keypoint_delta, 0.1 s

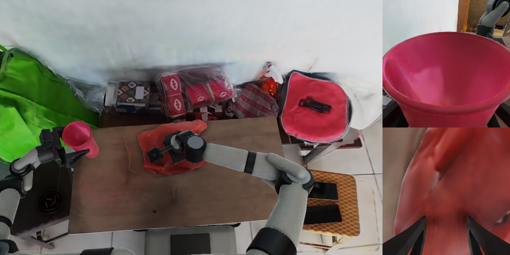R -62 1015 332, -15 99 -6, -46 -2 89, 45. L -359 878 338, 89 17 41, 42 0 -91, 76. Camera 1048, 0 92 40, 100 1 0

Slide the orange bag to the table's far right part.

R540506500501499491498501499 L500500500493500515507500485
